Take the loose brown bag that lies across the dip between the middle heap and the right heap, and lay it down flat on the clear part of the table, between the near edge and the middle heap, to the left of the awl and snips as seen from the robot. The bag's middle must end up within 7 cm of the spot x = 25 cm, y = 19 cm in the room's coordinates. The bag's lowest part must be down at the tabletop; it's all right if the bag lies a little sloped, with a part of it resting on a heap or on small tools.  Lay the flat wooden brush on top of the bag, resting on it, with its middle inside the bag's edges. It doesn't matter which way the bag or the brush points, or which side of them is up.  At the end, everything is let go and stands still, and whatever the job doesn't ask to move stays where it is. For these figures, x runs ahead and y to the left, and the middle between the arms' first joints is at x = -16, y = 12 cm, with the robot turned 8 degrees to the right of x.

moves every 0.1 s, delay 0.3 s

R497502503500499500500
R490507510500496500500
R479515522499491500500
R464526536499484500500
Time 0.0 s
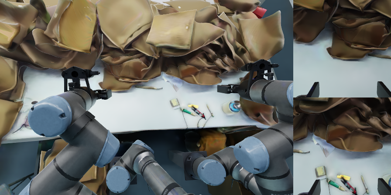C572 R594645309497590544600500506087 L451640301496588548600501506088

R450538549499478500500
R437551559499472501500
R426564566500466501500
R418577569501462502500
R435563553501469501500
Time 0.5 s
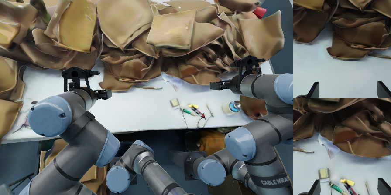C572 R585651319491590543598500520087 L451640301496588548600501506088

R432572550502467502500
R429581546503464502500
R423595544505459503500
R439578533504467503500
R438585527506465503500
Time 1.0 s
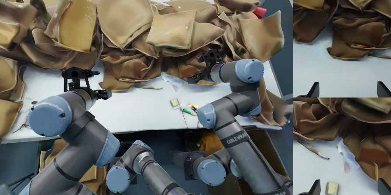C572 R563672337475589537585501553087 L451640301496588548600501506088

R439589519507463504500
R437598512509460505500
R438602504511458506500
R443601495512459507500
R450594488512462507500
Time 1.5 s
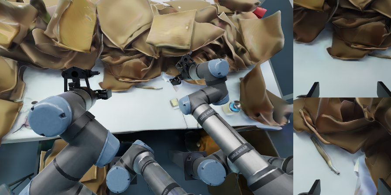C572 R543698346459586530558500581087 L451640301496588548600501506088

R458584482512466507500
R467571480511471506500
R475556480509477505500
R483540484507483504500
R489526489504489502500
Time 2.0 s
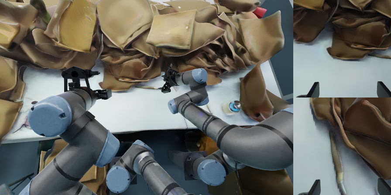C572 R528726345443580520522491597087 L451640301496588548600501506088

R494515493502494501500
R497508496501497501500
R498504498
R499502499
hold
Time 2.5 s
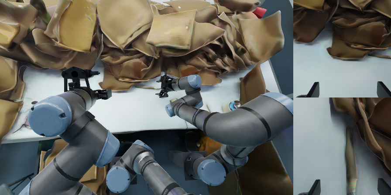C572 R524736341439577516509486599087 L451640301496588548600501506088

hold
hold
hold
hold
hold
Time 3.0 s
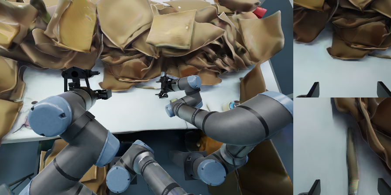C572 R523737340438577516508486599087 L451640301496588548600501506088

R498500502500500500490
R497501504500500500490
R494502506500500500473
R492502508500499500473
R492502508500499499479
R491503508500499499468
R492503507500500499478
R492503507500500500485
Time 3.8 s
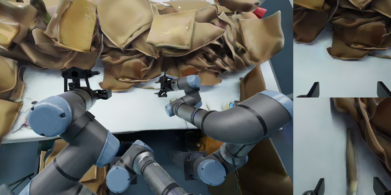C572 R522737342438577516508486599068 L451640301496588548600501506088

R493503506500500500485
R494503505500500500487
R494503505500500500493
R494503504500500500493
R495503504500500500493
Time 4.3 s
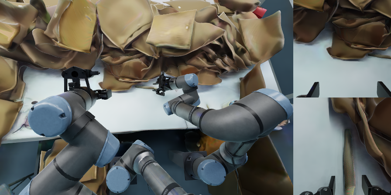C572 R520738344438577515508486599045 L451640301496588548600501506088

R495503503
R496503503
R496503502
R496503502
R496503502
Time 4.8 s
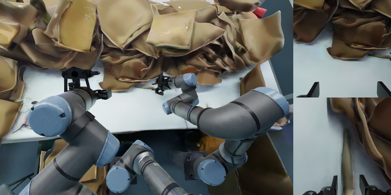C572 R519739344438577515508487599037 L451640301496588548600501506088

R497503502
R497503502
R497503502
R497503501
R497503501
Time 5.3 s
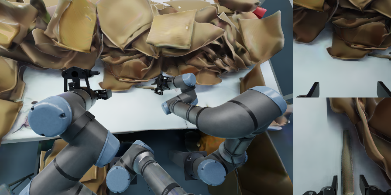C572 R518740345438577515508487599037 L451640301496588548600501506088

R497503501
R497503501
R497503502
R498502502
R498501502
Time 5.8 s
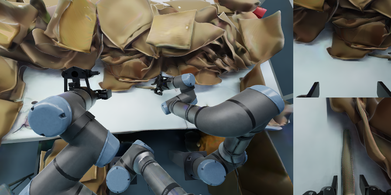C572 R517741345438577515508487599037 L451640301496588548600501506088

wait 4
R500501500
R500502500
R500503499
R500504499
R500504499
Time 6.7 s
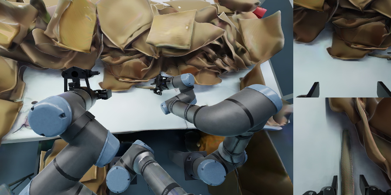C572 R516742346438577515508486599037 L451640301496588548600501506088

R501504499
R501504499
R501505499
R501505499
R501505499
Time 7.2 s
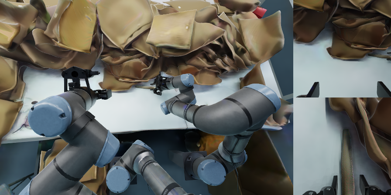C572 R516743346438577515508486599037 L451640301496588548600501506088

R501504499
R501504499
R501504499
R501505499
R501505499
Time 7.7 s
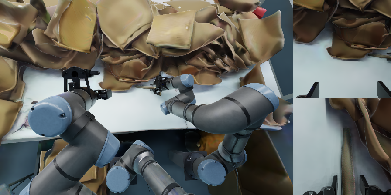C572 R516744346438577515508486599037 L451640301496588548600501506088

R501505499
R500500500
hold
R500499500
R501498499
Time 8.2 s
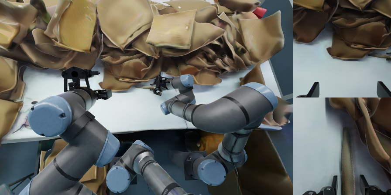C572 R516744346438577516508486599038 L451640301496588548600501506088

R501497499
R501496499
R501496499
R501496499501500501488
R501497499501500501488
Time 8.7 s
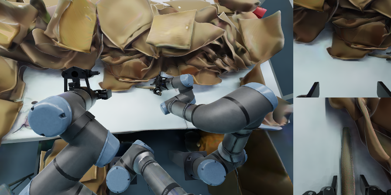C572 R516744346438577515508487599038 L451640301496588548600501506088

R501497499501500501461
R501498500500500500461
R501498500500500500469
R501499500500500500473
R500500500500500500480
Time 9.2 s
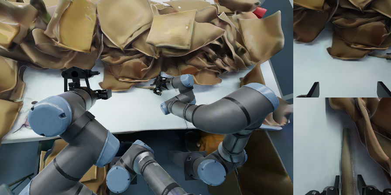C572 R516743346438577516508486599026 L451640301496588548600501506088

R500501500500500500480
R500501500500500500480
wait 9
R504493496
R508485493
R520470488
R530457484
R543445484
R553437484
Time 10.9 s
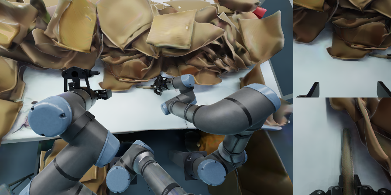C572 R518742345438577516508486599020 L451640301496588548600501506088

R561433485
R548447489
R551446489
R553444489
R558438488
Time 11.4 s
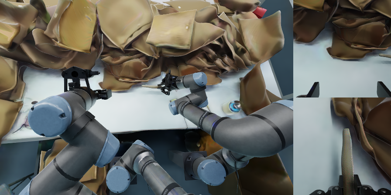C572 R532725340438577516508486599020 L451640301496588548600501506088

R563433487
R549446490
R551445490
R553443489
R558437489
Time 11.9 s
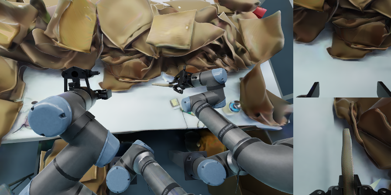C572 R548708337438577516508486599020 L451640301496588548600501506088

R563432488
R549446490
R551445489
R553443489
R558437488
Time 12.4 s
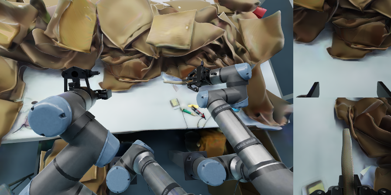C572 R565691334438577516508486599020 L451640301496588548600501506088

R563432488
R549446490
R551445489
R552443489
R558437488
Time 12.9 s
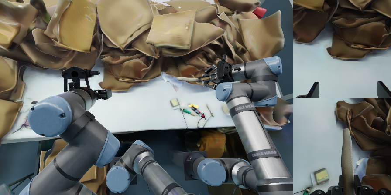C572 R581674331438577516508486599020 L451640301496588548600501506088

R556439488
R552443489
R538459491
R525473494500500499483
R514485496500500499489
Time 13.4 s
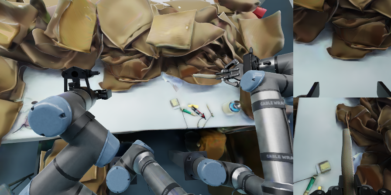C572 R597657328438577516508486599017 L451640301496588548600501506088

R507492498500500499495
R500500500
R500500500
hold
hold
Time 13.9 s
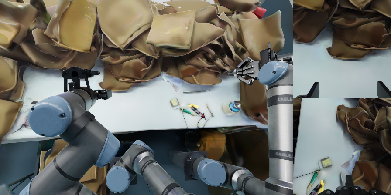C572 R603650326438577516508486599000 L451640301496588548600501506088

hold
L500500501
L499500504500499499500
L497500509501497499500
L495500516501495498500
L494501524502493497500
L493501531503491496500
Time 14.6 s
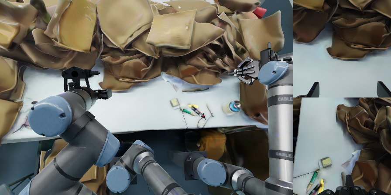C572 R603651327438577516508486599000 L451640301496588548600500507088

L493503539503489495500
L494504547504488494500
L495506554505486493500
L499507561506485492500
L503510567507483490500
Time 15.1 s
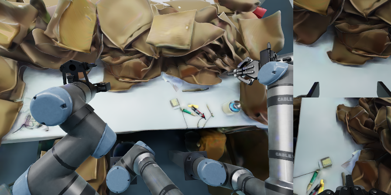C572 R603651327438577516508486599000 L449641310495587550599496515088

L508512572508482489500
L515515577508481487500
L522518581509481486500
L530521584510480485500
L538525585510480483500
